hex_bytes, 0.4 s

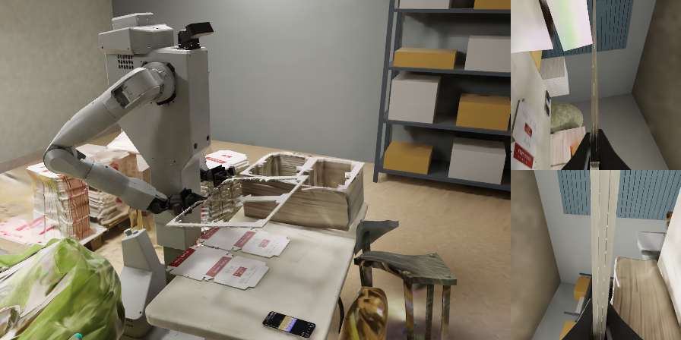R -210 778 1772, 96 -19 -20, 18 98 -6, 6. L -119 777 2012, 67 -17 -72, -18 -98 6, 6. Camera 997, 0 34 94, 100 0 0

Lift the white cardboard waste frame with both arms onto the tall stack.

7FE8087E980C7FB80EFFF7FF8047FD7FC8097FDFFF
